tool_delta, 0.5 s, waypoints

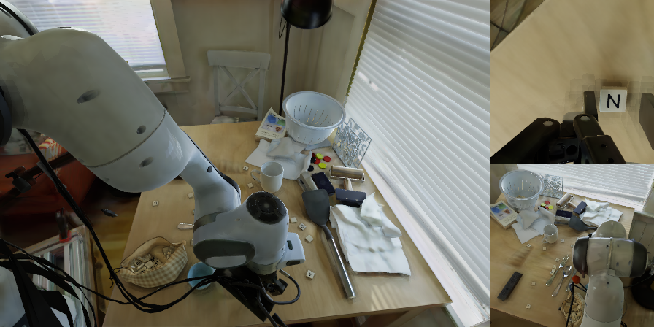R 26 674 246, -1 100 0, -79 0 61, 36. Camera 697, -1 68 73, 100 2 0

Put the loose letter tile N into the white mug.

R500500509500500500501
